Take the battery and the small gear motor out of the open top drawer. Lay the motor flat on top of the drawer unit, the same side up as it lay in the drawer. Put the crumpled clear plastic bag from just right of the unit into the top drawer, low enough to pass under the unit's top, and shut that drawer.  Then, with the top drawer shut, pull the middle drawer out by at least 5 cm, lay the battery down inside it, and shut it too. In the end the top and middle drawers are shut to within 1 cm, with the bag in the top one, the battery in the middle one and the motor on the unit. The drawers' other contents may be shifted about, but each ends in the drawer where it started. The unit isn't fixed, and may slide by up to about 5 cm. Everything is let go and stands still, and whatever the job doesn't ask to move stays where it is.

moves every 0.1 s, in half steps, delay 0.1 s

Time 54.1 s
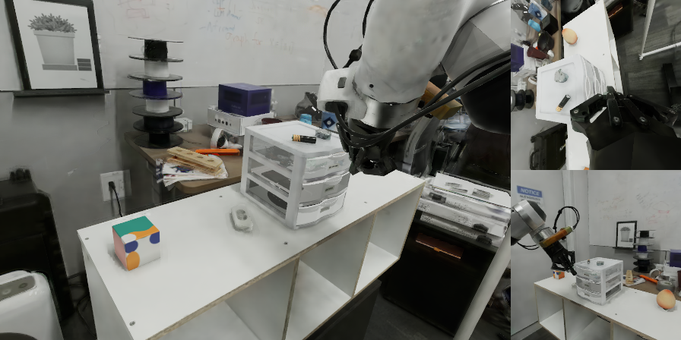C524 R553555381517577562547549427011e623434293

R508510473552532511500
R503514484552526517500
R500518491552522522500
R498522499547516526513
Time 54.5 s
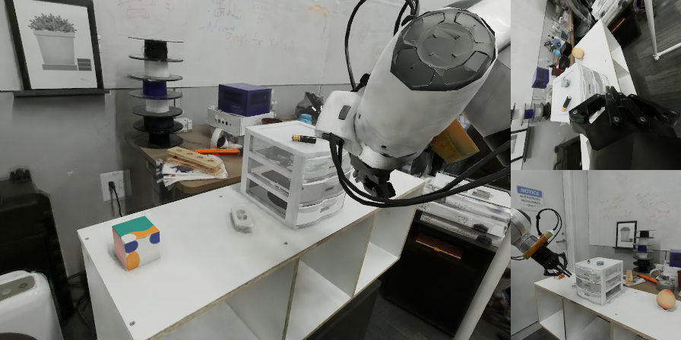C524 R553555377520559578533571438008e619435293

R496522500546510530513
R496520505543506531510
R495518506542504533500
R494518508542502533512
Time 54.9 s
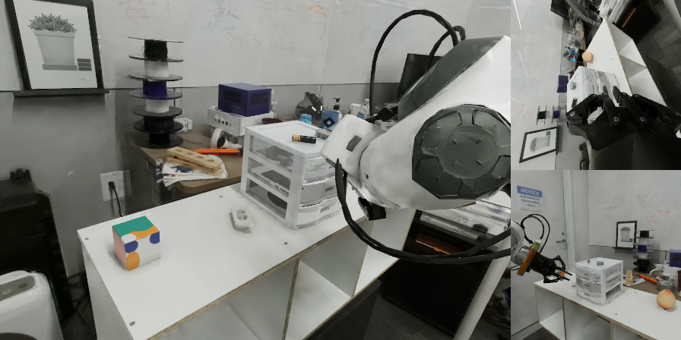C524 R552558378515545588521586452021e616437295

R493518510542500533512
R493520510538500531512
R493522510533500529500
R492524512524502520500
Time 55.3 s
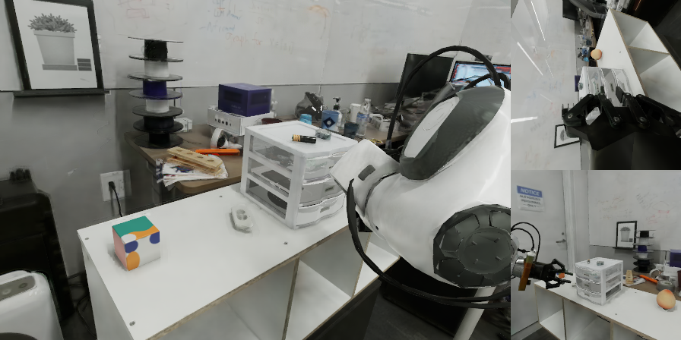C524 R550559379507529595505595471033e611440299

R489526515516502512500
R491520514511502505500
R492512512506504501500
R494508508504504500500
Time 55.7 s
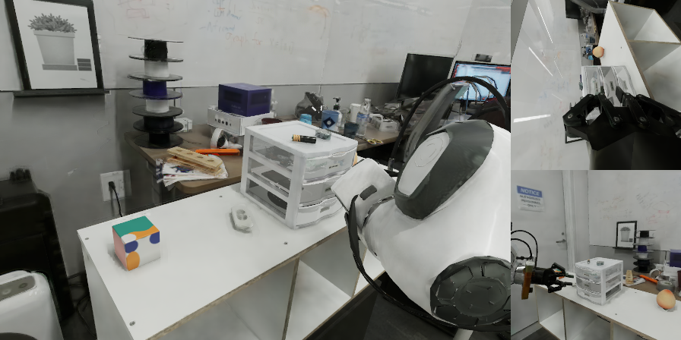C524 R550562380505523597499597477033e607444303

R495504506
R497502505
R500504504
R501506503
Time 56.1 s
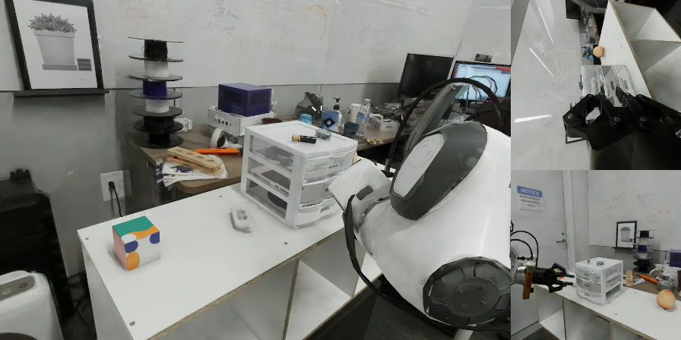C524 R549562381505522597499598478033e606444304

R499506502
R500504500
hold
hold
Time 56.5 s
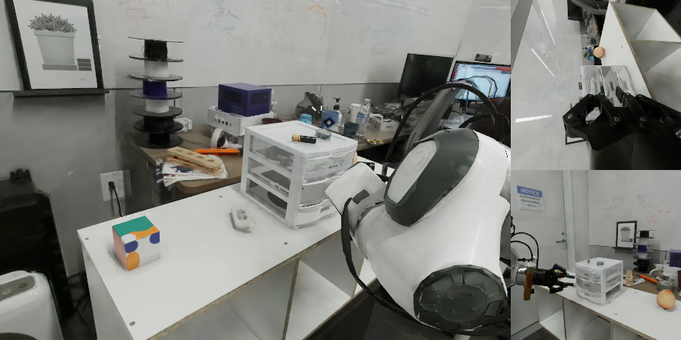C524 R549563381506521598499598479033e605446305

hold
R501498498
R501498498
R501498498
R501498498
hold
R503498499
R503498499
R503498499
R503498499
R503498499
R503498499
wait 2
R500502520
R497508540
R494514561
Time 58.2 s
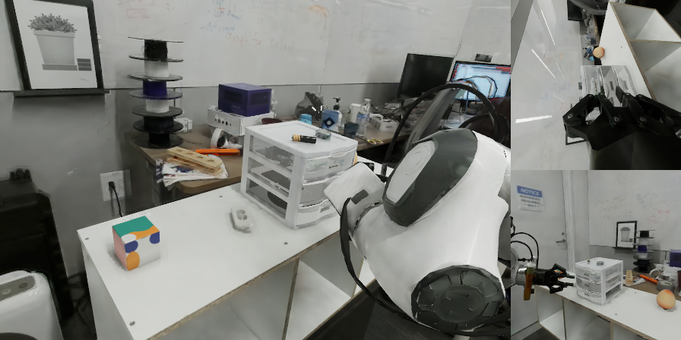C524 R549563382507521598499598479033e605446305

R490522575
R487530576
R488538569496494498500
R486536549495494497500
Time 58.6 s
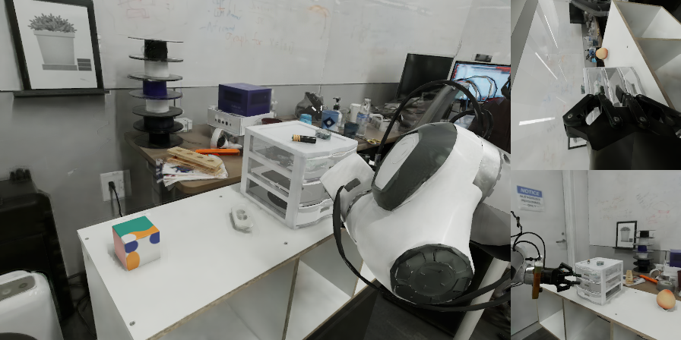C524 R549562390508519598497598482033e605447308

R488532532495492497500
R485528517495492497500
R485524513495492497500
R486522511495494497500
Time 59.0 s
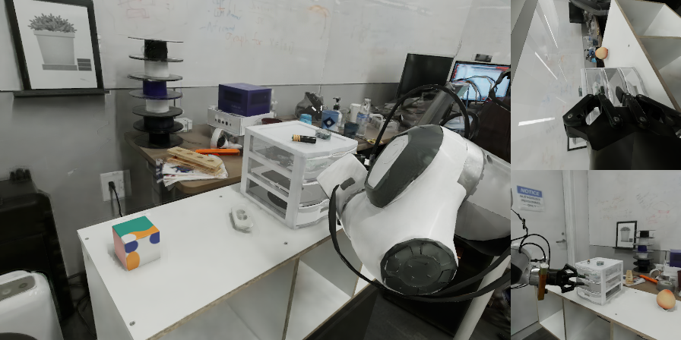C524 R549563393508519598497598482033e604449310

R488522512495494497500
R490518511495494496467
R496514509497496497467
R497508505497498497470
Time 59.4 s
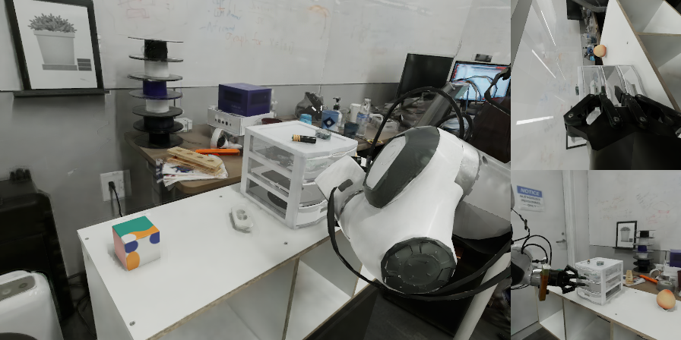C524 R548566394506520598498598480025e604450311

R498502504499500497480
R498500499498500499487
R498500499498500499487
R517500477500500500487
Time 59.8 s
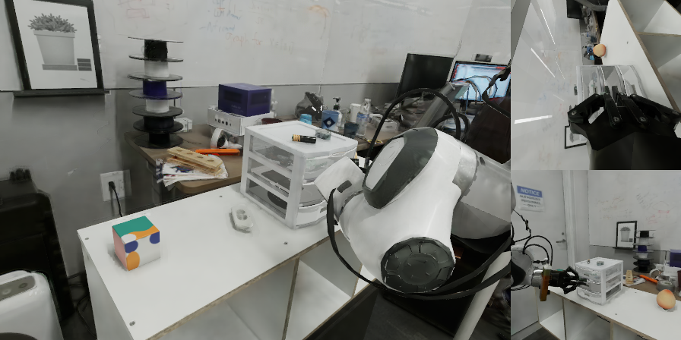C524 R548566395506520598499598480013e604450311

R534500456
R555500429
R575500405
R585500392
R590500387
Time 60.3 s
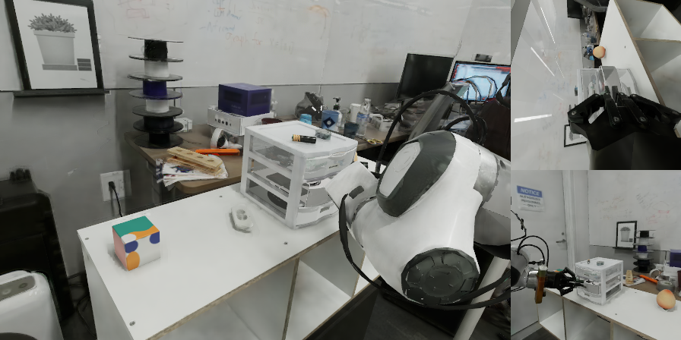C524 R552566390505521598500598479013e605448309

R580500398
R571500409
R553500434
R538500451
